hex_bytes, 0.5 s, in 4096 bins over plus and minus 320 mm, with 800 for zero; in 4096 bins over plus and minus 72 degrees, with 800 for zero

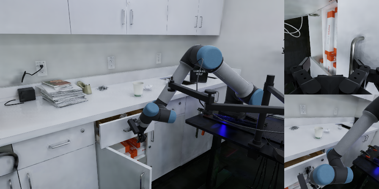R -43 617 1100, -34 82 46, -50 -57 65, 85. Camera 457, 0 30 95, 100 -1 0

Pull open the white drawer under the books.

80277679F800800800000
